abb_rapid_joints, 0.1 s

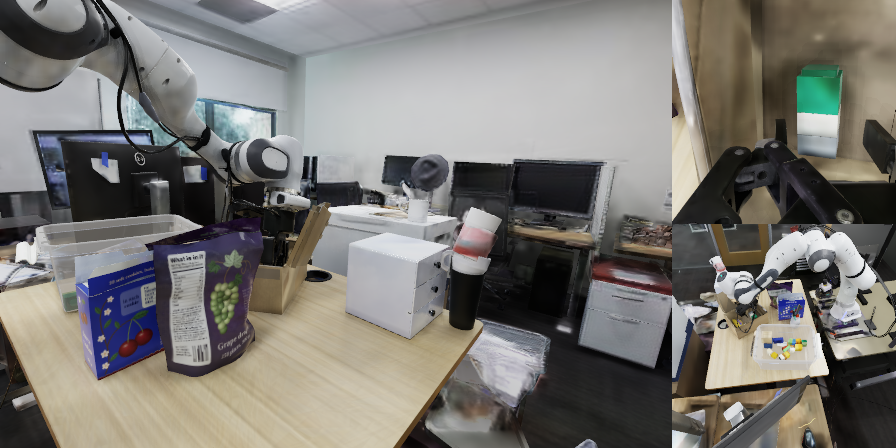R joints 12 45 -18 -83 5 110 58, 645 -54 52, -28 -14 -95, 84 43 -31, 62. Camera 126 -591 351, 80 56 -21, 58 -82 4
MoveAbsJ [12.0,44.7,-18.0,-82.8,4.9,110.3,58.4], vmax, fine, tool0;
g_MoveTo 61.7;

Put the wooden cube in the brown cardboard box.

MoveAbsJ [12.3,41.0,-18.7,-77.9,4.0,102.2,58.5], vmax, fine, tool0;
g_MoveTo 74.4;
